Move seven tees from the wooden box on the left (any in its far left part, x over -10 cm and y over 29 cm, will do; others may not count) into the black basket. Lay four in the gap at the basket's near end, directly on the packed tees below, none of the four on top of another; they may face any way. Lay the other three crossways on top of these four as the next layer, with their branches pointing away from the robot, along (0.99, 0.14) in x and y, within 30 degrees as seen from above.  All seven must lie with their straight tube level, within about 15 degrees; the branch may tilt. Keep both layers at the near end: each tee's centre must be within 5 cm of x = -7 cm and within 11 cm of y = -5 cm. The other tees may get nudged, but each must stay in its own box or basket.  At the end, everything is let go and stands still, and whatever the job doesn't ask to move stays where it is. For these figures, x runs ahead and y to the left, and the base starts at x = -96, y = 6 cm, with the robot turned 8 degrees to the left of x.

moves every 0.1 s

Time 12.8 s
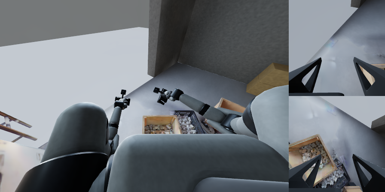C546 R532643376470585544538468587089e591578284 L444656386489565575598520497089e453604268

R513512453486480481500e519463507
R524511456487485482500e517465504
R527508460488488484500e514469502
R527505467490491486500e511474501
R524503476492494489500e508480500
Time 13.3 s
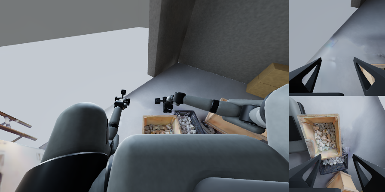C546 R541649354487598518508483598089e598564286 L444656386489565575598520497089e453604268

R515501486495497494500e505488499
R507499495e503495499
R503499498
R501500498
R502500498
R501500498
R501500498
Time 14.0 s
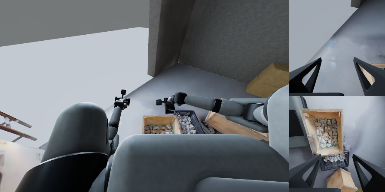C546 R544648352490598515506486599089e599562286 L444656386489565575598520497089e453604268

hold
hold
R501507500e500507500 L500507500e500507500
R501514500e500514500 L500514500e500514500
R500520500e500520500 L500519500e500520500
R500522500e500522500 L500521500e500522500
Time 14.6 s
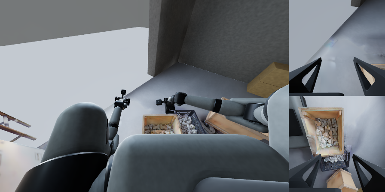C547 R544650349491598514506486599089e599563283 L444658383489565575598520497089e452606265

R500522500e500522500 L500522500e500522500
R500522500e500522500 L500523500e500522500
R500522500e500522500 L500523500e500522500
R500522500e500522500 L500522500e500522500
R500522500e500522500 L500522500e500522500
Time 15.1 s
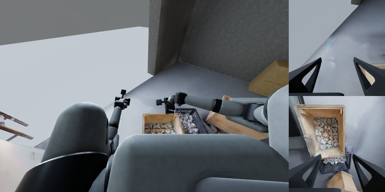C547 R545652350491599514506486599089e599565284 L445660385489565575598520496089e453608267

R500522500e500522500 L500522500e500522500
R500522500e500522500 L500522500e500522500
R500522500e500522500 L501522500e500522500
R500523500e500523500 L501522500e500522500
R500522500e500522500 L500522500e500522500
